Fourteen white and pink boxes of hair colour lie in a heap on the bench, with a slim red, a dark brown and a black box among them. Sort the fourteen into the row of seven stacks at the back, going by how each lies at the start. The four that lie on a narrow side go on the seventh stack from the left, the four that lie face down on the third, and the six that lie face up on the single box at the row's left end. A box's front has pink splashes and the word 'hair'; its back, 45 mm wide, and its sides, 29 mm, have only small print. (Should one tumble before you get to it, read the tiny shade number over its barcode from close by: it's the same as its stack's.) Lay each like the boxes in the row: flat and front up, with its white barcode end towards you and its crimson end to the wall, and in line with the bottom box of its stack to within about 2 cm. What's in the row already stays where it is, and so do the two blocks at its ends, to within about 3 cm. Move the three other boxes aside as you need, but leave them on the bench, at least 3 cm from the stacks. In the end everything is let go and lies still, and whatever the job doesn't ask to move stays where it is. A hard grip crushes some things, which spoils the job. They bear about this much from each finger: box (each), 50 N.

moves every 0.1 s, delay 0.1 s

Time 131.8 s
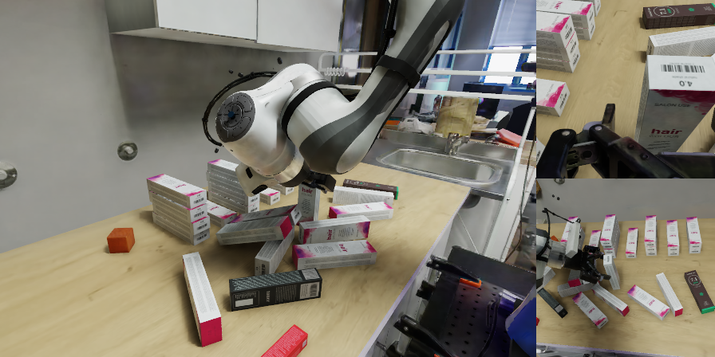C520 R525564411543556570585500448088e583445343

hold
hold
hold
hold
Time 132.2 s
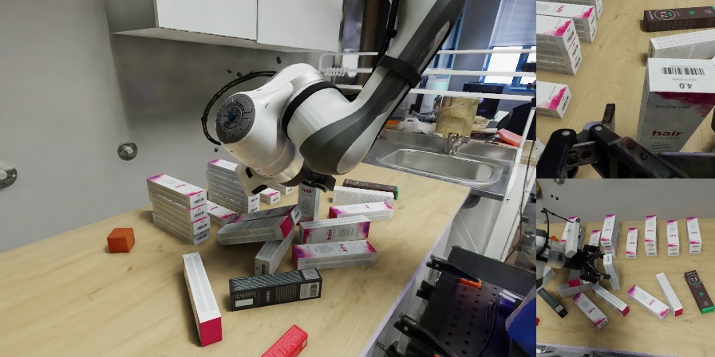C520 R525564411543556571585500448088e583445342

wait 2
R502501498
R502501496
R502501496
R502501496
R503501496499501500460
R503501497499501500460
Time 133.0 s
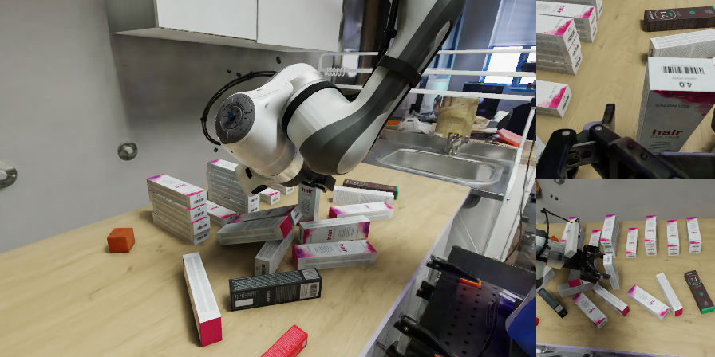C520 R525564411543556571585500448086e583445342

R503501497499501500460
R503501497499501500460
R503501497499501500460
R502500497499501500460
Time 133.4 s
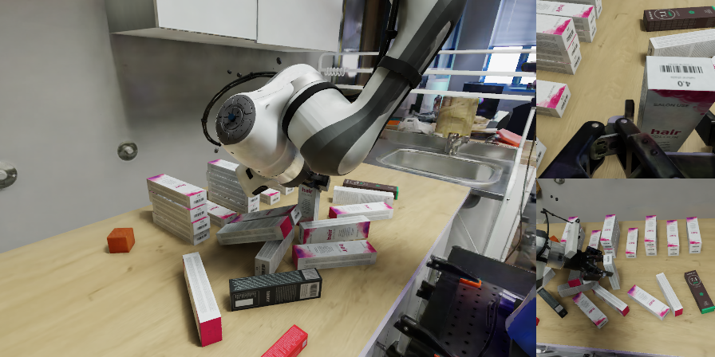C520 R525564411543555571585500448052e583445342

R501500498499501500460
R501500498499501500460
R501500498499501500460
R501500498499501500460
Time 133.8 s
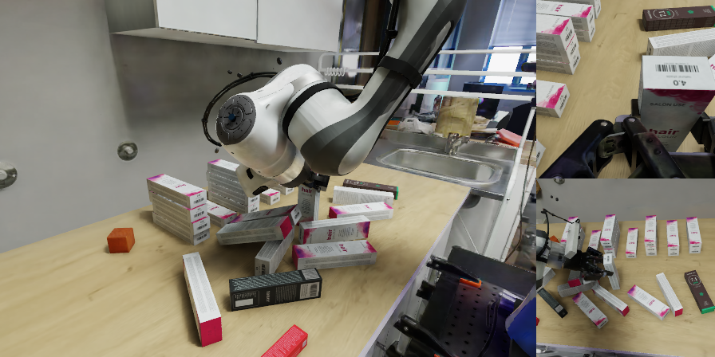C520 R525564410544556571585500448046e583445342

hold
hold
hold
hold
